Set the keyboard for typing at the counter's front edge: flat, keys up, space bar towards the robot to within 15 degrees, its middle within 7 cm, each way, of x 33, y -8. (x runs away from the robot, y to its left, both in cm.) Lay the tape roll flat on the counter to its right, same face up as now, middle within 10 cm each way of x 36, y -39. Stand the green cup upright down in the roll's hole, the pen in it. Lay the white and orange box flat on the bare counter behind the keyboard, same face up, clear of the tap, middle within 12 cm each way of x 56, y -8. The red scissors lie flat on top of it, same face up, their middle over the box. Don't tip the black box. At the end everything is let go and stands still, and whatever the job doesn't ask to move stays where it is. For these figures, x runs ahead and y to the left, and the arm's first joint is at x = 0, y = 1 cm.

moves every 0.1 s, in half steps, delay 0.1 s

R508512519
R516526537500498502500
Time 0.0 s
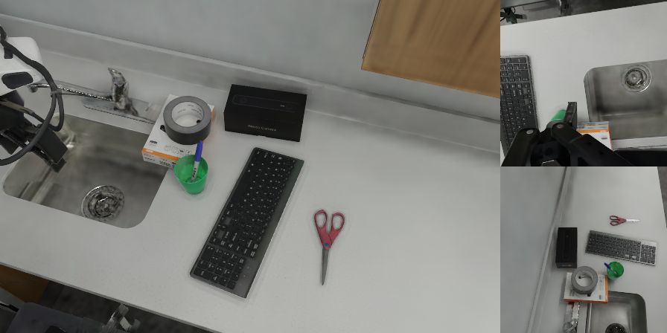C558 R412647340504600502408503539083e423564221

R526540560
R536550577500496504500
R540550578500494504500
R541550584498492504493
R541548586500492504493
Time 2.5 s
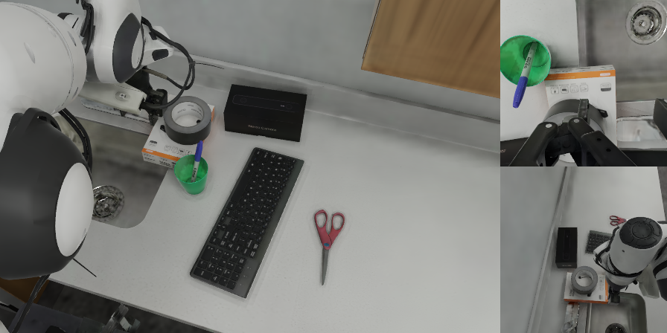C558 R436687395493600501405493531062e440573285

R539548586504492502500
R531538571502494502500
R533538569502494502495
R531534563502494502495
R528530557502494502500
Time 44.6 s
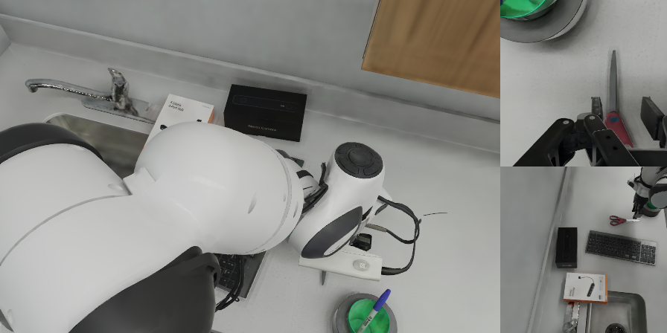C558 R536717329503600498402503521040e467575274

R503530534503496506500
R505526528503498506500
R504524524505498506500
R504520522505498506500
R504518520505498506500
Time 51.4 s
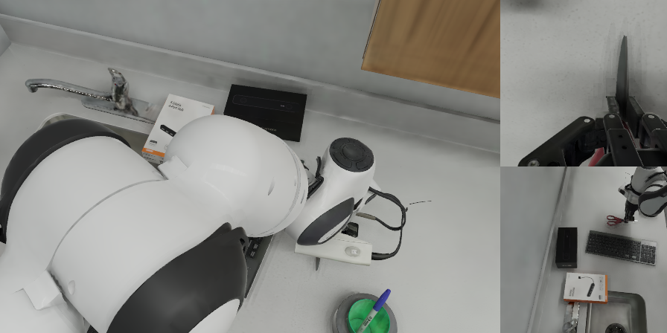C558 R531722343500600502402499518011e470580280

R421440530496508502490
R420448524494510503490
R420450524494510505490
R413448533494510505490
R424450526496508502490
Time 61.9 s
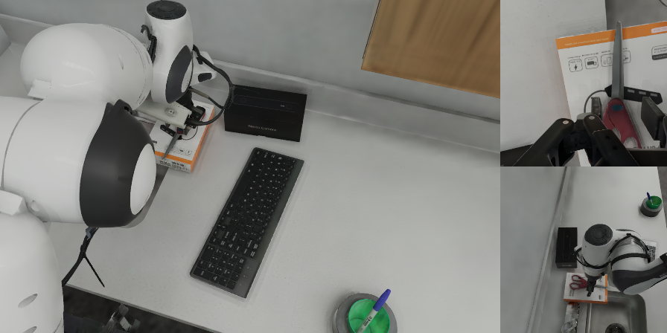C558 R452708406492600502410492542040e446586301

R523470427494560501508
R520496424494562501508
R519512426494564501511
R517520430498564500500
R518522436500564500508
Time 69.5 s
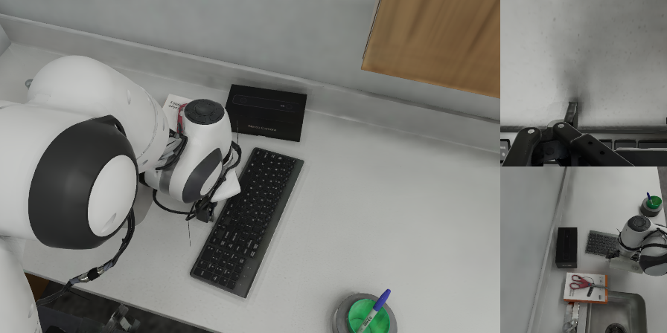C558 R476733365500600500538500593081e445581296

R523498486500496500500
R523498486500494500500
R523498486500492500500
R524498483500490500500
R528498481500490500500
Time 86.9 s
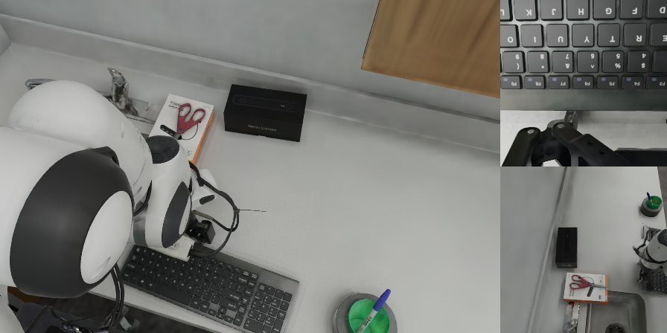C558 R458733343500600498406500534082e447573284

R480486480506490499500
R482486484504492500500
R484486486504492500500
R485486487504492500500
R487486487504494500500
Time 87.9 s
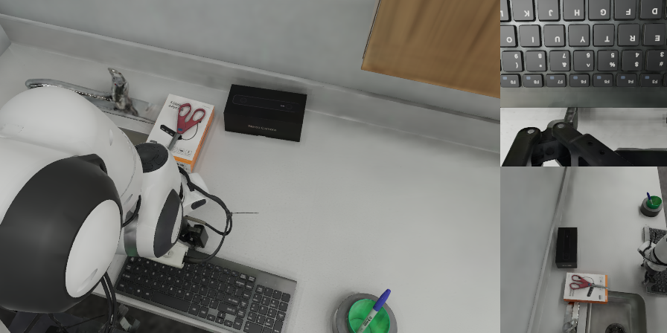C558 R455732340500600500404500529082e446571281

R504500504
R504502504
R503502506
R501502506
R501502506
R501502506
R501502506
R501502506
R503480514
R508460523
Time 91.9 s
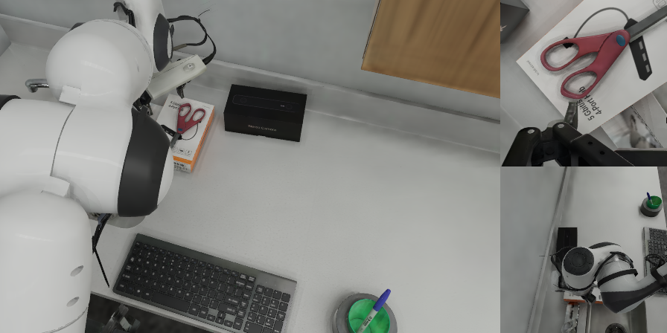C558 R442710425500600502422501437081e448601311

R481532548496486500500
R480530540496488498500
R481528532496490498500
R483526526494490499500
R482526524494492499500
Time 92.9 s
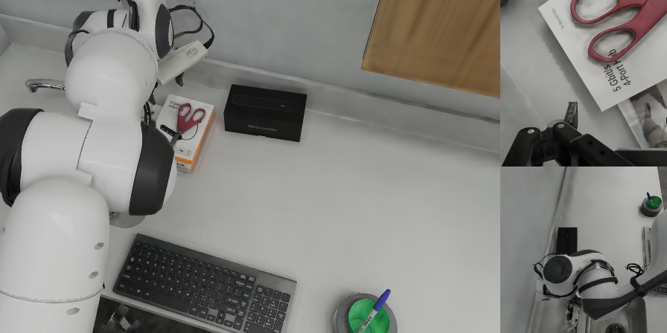C558 R441714436500600502429501429081e445615319

R484518502
R486516499
R486518497
R486516497
R492512499
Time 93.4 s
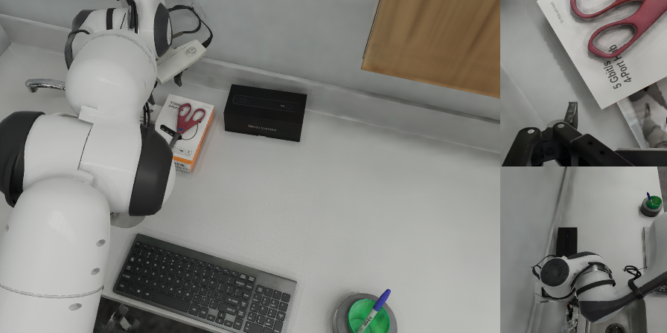C558 R439716436500600500430500428081e444617320

R498506500
R504500500
R506498499
R506496499
R504498498
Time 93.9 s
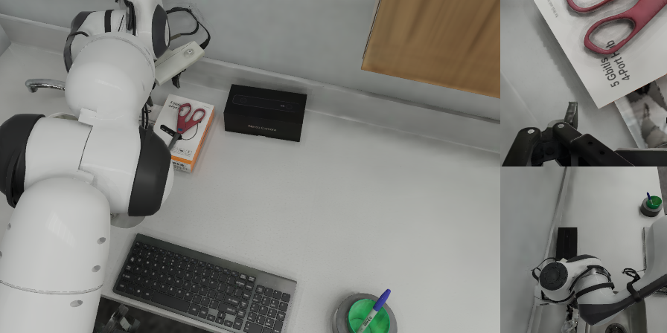C558 R438717436500600499430500428081e444619320

hold
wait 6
R500518496
R498536496
R498554496
R496568500
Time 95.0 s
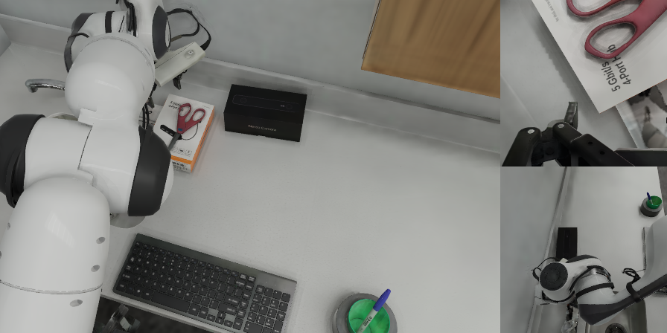C558 R439719435501600498431499428081e443620321

R494566505
R497560508
R501540508506500501500
R509524505506500501500
R512512501506500501500
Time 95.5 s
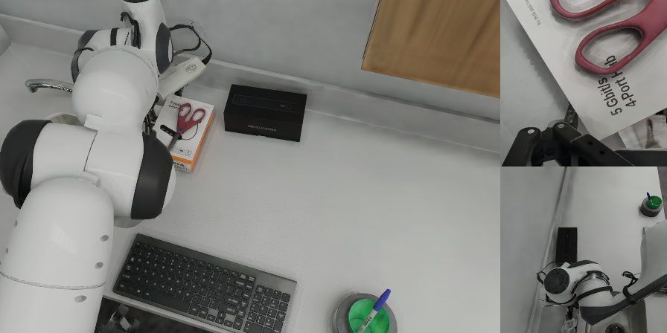C558 R439728434501600497431498428081e444623321

R514508497506500501500
R511506485506498501500
R509502473504496502500
R506496457504492502500
R502492445504490502500
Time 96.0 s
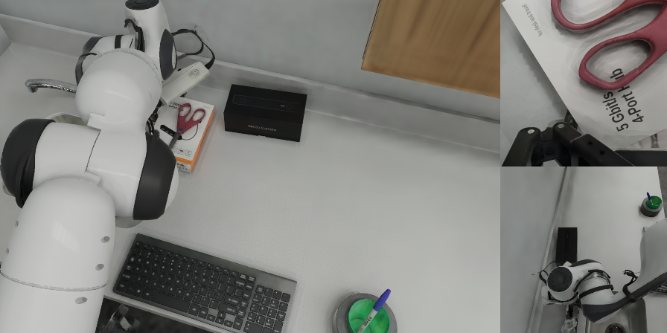C558 R441730432501600499431500427081e445621320

R501492432502488502500
R502490421502488502500
R506490417502490502500
R508488417502492502500
R514488418502494502500
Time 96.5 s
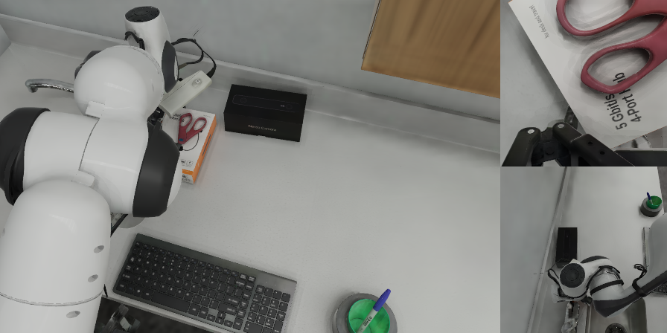C558 R443731422502600499435500424082e448611317

R518488422502494504500
R525488429502496504500
R530488435504496504500
R532488440504498504500
R532488442504498504500
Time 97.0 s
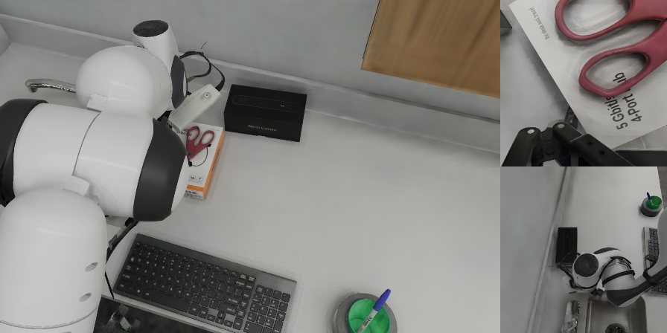C558 R450730411502600498436499423082e452603311

R533488444504498504500
R531488449506496503500
R518488462506496503500
R514488464506496503500
R511488469506496503500
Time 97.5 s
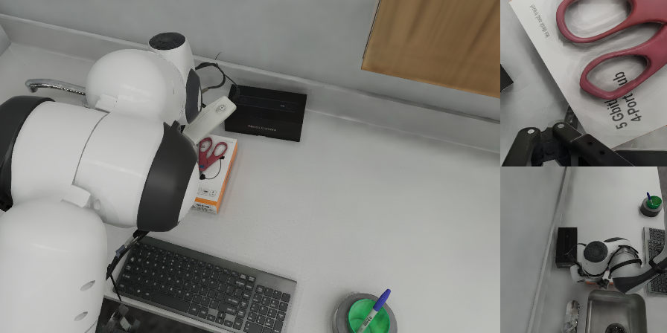C558 R458730403501600497436499423082e456598307

R509488471506498503500
R504488478504498504500
R502488482504498504500
R501488486506496503500
R501488486506496503500
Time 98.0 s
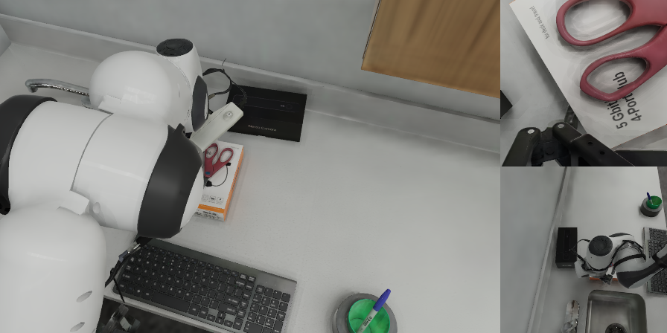C558 R461730399501600497436499423082e457595305

R501490486506498503500
R503490486506498503500
R501490488506498503500
R497490490506498503500
R491490495506498503500
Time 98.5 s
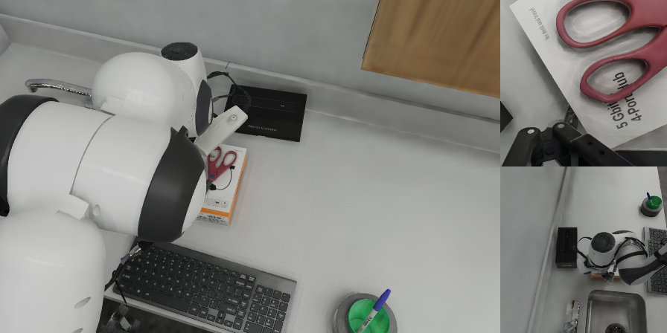C558 R464730396501600497436499423082e458594304

R490490499506496503500
R488490501506496503500
R488490501506498503500
R488490501506498503500
R490490501
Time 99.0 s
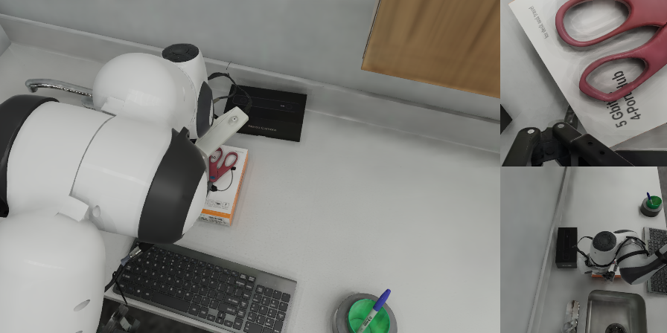C558 R463730396501600499436499423082e459593303

R492492501
R496496500
hold
hold
hold
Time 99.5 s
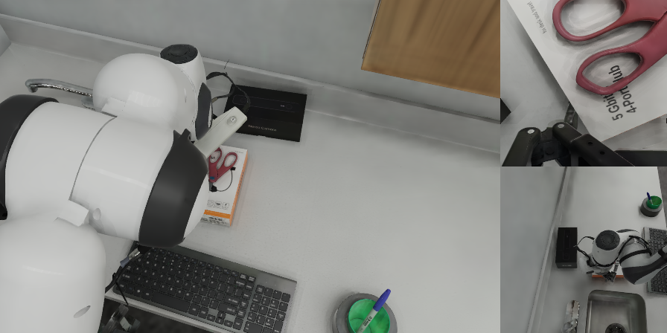C558 R462729396500600500437500422082e459592301

hold
R491488507
R483472514
R483442512
R489416507
R492392483
R492380461494504501500
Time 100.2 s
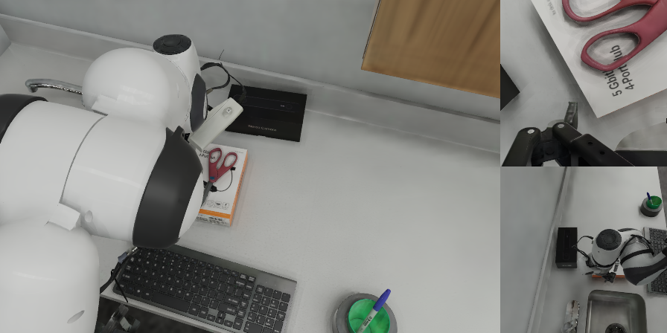C558 R460720399501600503438502421082e457588298

R490386443494504501500
R487394435494502503500
R488416437494502503500
R488432443494502503500
R490458459494502503500
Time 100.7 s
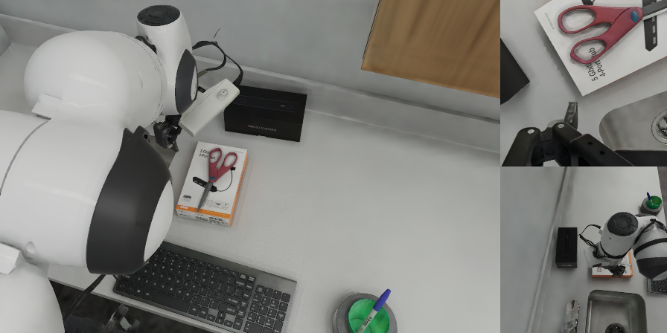C558 R460702391502600502437503422082e453577288

R491476473494500505500
R490488485496500504500
R491494491497502506500
R491496495497502506500
R492494499497502506500
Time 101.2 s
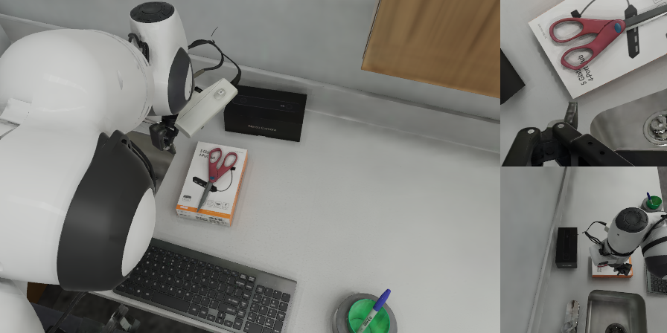C558 R459699388502600501437502422082e451574284

R494494499
R496492502
R498494504
R501496506
R501498506
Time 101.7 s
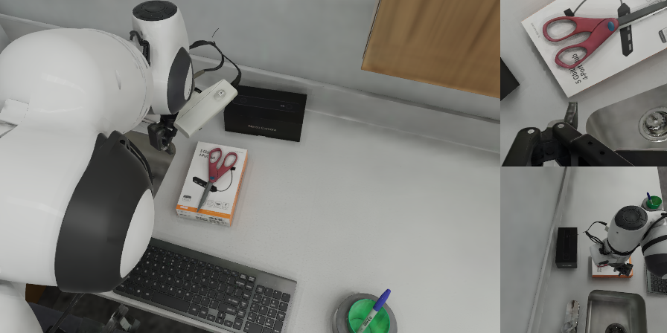C558 R458698387500600500437500422082e451574284

R502500504
R500502504
R500504504
R500504502
R500504502
R500504502
R500504502
R500504502
R500504502
R500504502
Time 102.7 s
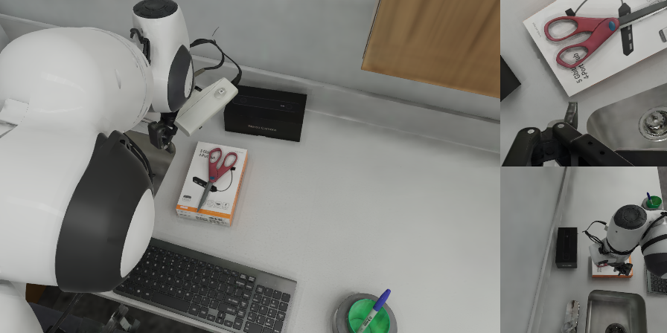C558 R458698388500600500437500422082e451574284

hold
hold
hold
hold
hold
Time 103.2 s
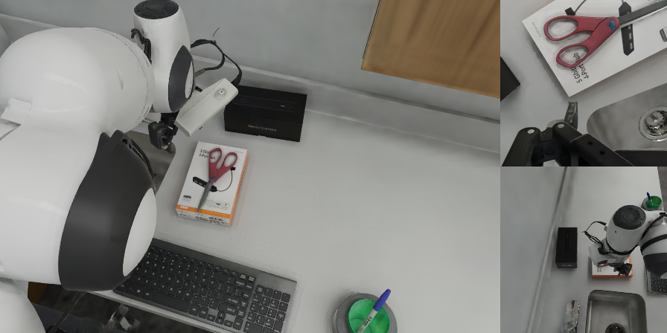C558 R458699388500600500437499422082e451574285

hold
hold
hold
hold
hold
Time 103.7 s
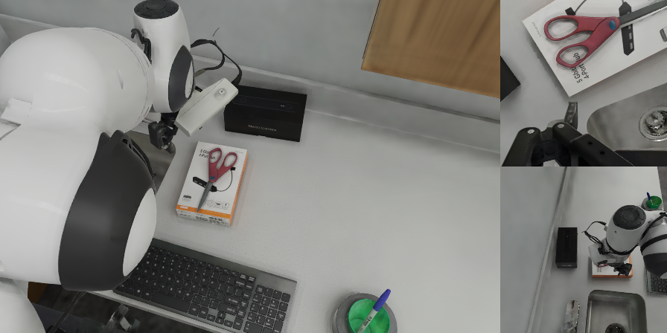C558 R458699388500600500437499422082e451574285

hold
hold
hold
hold
hold
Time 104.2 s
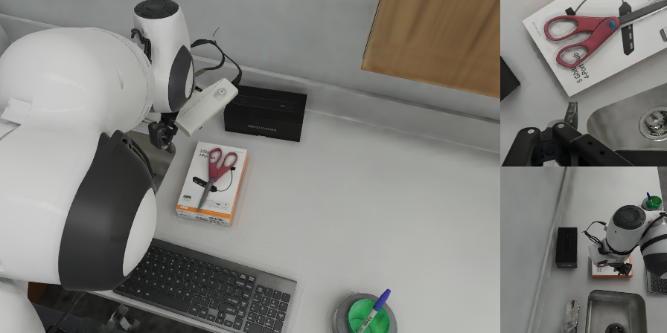C558 R458699388500600500437499422082e451574285

done
